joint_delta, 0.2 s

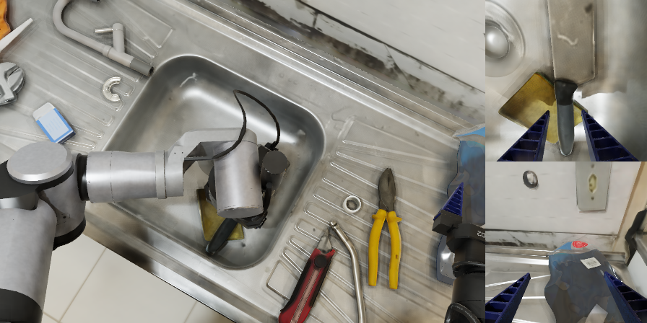R joints -10 -9 -4 -116 -18 45 -96, 533 -217 225, 95 15 -28, 15 -99 -4, 103. L joints -50 41 -54 -93 57 86 39, 342 150 37, 1 0 -100, -9 -100 0, 46. Camera 185 45 1029, 25 14 -96, 49 -87 0

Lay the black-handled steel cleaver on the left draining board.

L507491492519492485508501
